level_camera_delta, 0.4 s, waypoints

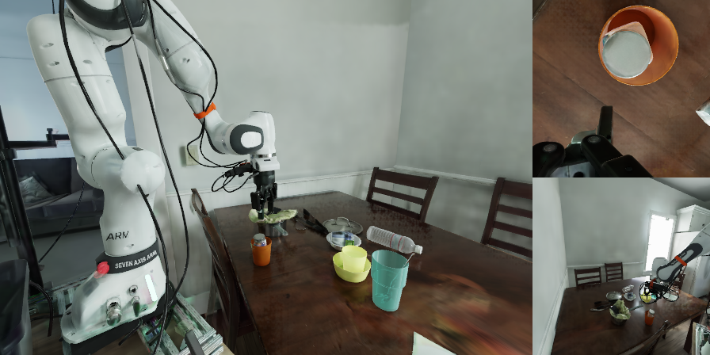R -9 289 720, 2 100 2, 50 -3 87, 67. Camera 485, -1 21 98, 100 3 0

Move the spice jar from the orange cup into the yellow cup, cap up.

R475531500497500503499
